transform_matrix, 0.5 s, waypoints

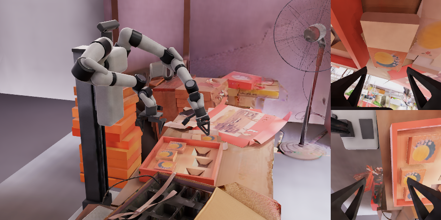R 304 -183 135, 0 0 -100, 100 -1 0, 89. L 536 22 81, 40 -9 -91, -23 95 -19, 89. Camera 906 -1661 824, -32 88 -34, 94 34 0
right matrix: 0.014 1.000 0.002 0.304 1.000 -0.014 0.002 -0.183 0.002 0.002 -1.000 0.135; gripper: 0.089
left matrix: -0.885 -0.231 0.404 0.536 -0.289 0.954 -0.087 0.022 -0.366 -0.193 -0.910 0.081; gripper: 0.089

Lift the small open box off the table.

right matrix: 0.013 1.000 0.002 0.306 1.000 -0.013 0.003 -0.183 0.003 0.002 -1.000 0.136
left matrix: -0.889 -0.208 0.408 0.539 -0.267 0.959 -0.093 0.019 -0.372 -0.192 -0.908 0.076
